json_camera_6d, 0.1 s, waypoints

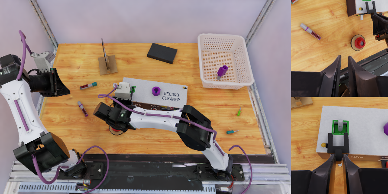R -88 10 960, 10 -64 77, 99 8 -7, 12. L -310 -26 813, 50 -13 85, 86 3 -51, 13. Camera 974, 0 -50 -87
{"right": {"position": [-0.088, 0.010, 0.960], "rotation": [0.017, -0.768, -0.640, 0.995, 0.078, -0.066], "gripper": 0.012}, "left": {"position": [-0.310, -0.026, 0.813], "rotation": [-0.040, -0.991, -0.128, 0.863, 0.031, -0.505], "gripper": 0.013}}

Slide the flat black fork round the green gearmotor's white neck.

{"right": {"position": [-0.088, 0.008, 0.963], "rotation": [0.053, -0.708, -0.705, 0.987, 0.146, -0.072], "gripper": 0.000}, "left": {"position": [-0.312, -0.031, 0.811], "rotation": [-0.041, -0.989, -0.142, 0.868, 0.035, -0.496], "gripper": 0.012}}
